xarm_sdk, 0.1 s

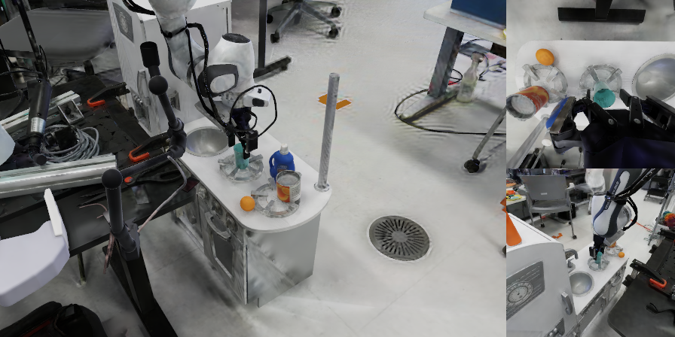R 604 2 72, -1 0 -100, -8 100 0, 70. Camera 85 -890 865, 41 65 -64, 84 -54 0
arm.set_servo_cartesian([604.4, 1.5, 71.8, 179.7, -0.6, -175.2])
arm.set_gripper_position(681)

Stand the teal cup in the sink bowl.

arm.set_servo_cartesian([609.5, -0.2, 66.1, 180.0, 0.0, -175.5])
arm.set_gripper_position(643)
